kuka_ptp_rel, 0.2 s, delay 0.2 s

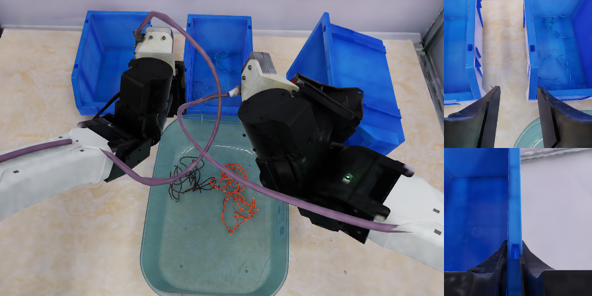R joints 51 78 65 -18 74 -44, 317 -189 311, 89 -43 -16, 3 -29 96, 11. L joints -33 101 61 19 -26 -13, 456 92 153, 94 -8 -34, -7 -100 5, 40. Camera -3 4 725, 49 -3 -87, 0 -100 3

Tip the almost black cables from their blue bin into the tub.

R: PTP_REL {A1 -5.07, A2 0.27, A3 0.01, A4 2.17, A5 -5.82, A6 4.00}
R: GRIP(0.0)
L: PTP_REL {A1 0.19, A2 -0.32, A3 -0.31, A4 -0.20, A5 0.45, A6 0.02}
L: GRIP(39.7)
